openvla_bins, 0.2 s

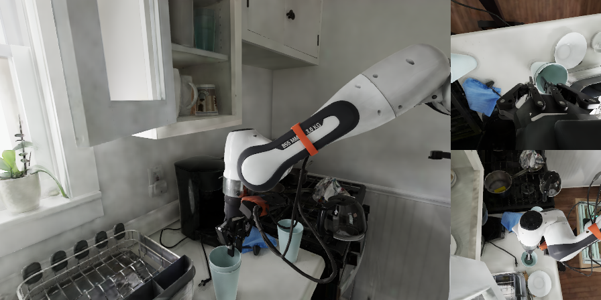R 28 288 632, -5 99 14, -74 5 -67, 27. Camera 566, -2 -97 -22

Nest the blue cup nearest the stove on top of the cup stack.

132 109 127 128 128 128 95
